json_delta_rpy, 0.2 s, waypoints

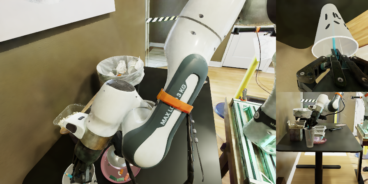R 616 468 173, 36 44 -82, -76 65 1, 7. Camera 345 556 642, 33 -73 -60, -92 -38 -4

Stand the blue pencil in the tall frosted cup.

{"arm": {"position": {"x": 3.0, "y": 0.3, "z": -9.3}, "rotation": {"roll": -0.2, "pitch": -0.6, "yaw": 0.4}, "grip": 0.00}}
